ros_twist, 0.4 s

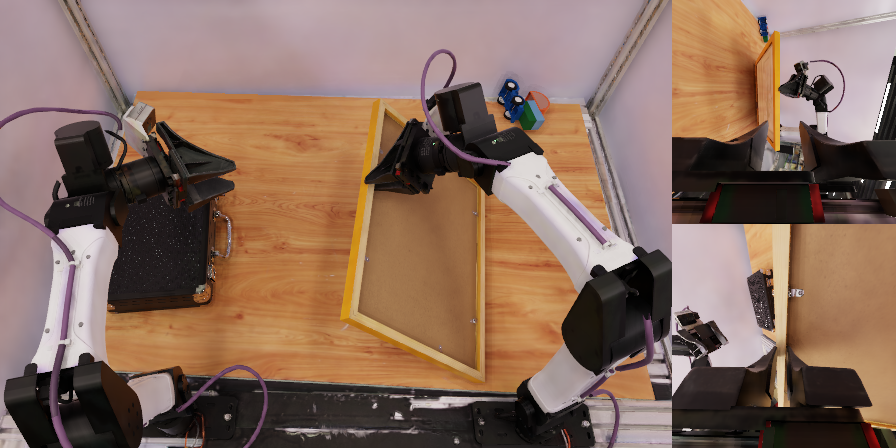R 343 -32 244, 38 69 -62, -8 -64 -76, 15. L 295 201 320, 56 -80 -21, -3 -28 96, 51. Camera -171 12 950, 51 3 -86, 2 -100 -2

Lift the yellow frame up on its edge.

right_twist: {linear: {x: 0.019, y: 0.066, z: 0.046}, angular: {x: 0.40, y: -0.01, z: -0.05}}
right_gripper: {position: 0.000}
left_twist: {linear: {x: 0.015, y: 0.003, z: 0.033}, angular: {x: -0.16, y: 0.04, z: 0.00}}
left_gripper: {position: 0.051}
